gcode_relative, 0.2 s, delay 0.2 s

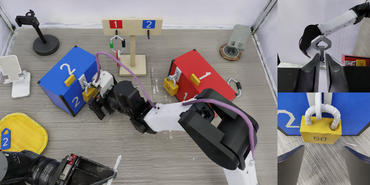R 350 130 48, 51 78 -35, 84 -55 0, 74. L 56 52 278, -34 -93 12, -4 -11 -99, 10. Camera 5 0 720, 48 -2 -88, -1 -100 2

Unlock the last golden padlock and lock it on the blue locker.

T1 G91 G1 X0.0 Y0.0 Z0.0 A0.0 B0.0 C0.0 S75.1
T2 G91 G1 X0.0 Y0.0 Z0.0 A0.0 B0.0 C0.0 S0.0
